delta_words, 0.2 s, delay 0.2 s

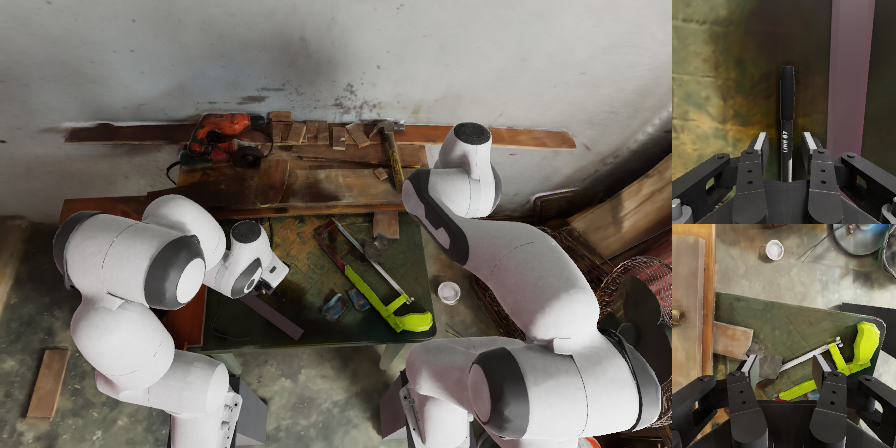R 265 905 564, 0 100 5, 19 5 -98, 48. L -195 1170 482, 0 100 1, -59 1 -81, 31. Camera 1196, 1 86 51, 100 -2 0

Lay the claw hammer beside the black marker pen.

R left 6 down 27 away 82 tipaway 1 ccw 15 tipright 2 open 1 L left 41 up 65 near 3 cw 1 close 1
